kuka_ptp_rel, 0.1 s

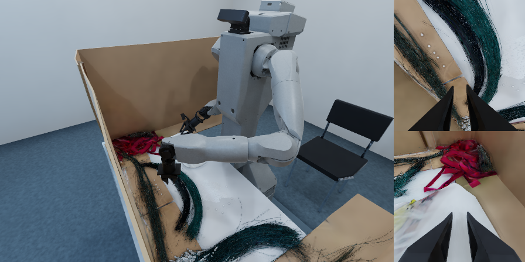R joints 43 -2 11 129 -15 -29 -35, 320 -214 73, 73 -28 -62, -36 -93 0, 29. L joints 52 41 -68 -87 -26 10 83, 601 153 108, -1 -3 -100, -84 54 -1, 24. Camera 850 728 821, -47 -68 -56, -82 57 0

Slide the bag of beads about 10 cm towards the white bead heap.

R: PTP_REL {A1 -0.03, A2 0.10, A3 0.10, A4 1.69, A5 -0.25, A6 -2.17, A7 -0.90}
R: GRIP(69.7)
L: GRIP(26.1)
